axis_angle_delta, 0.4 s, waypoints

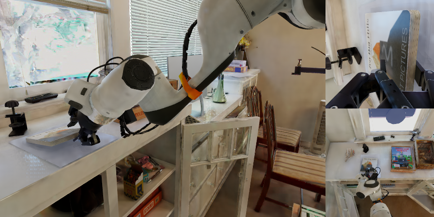R 701 220 52, 82 -5 -58, -57 6 -82, 44. Camera 146 558 303, 54 -79 -29, -82 -57 0

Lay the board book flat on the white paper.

position: -1.8 0.1 -1.8; rotation: -0.06 0.99 0.11 7.1; gripper: 4.4
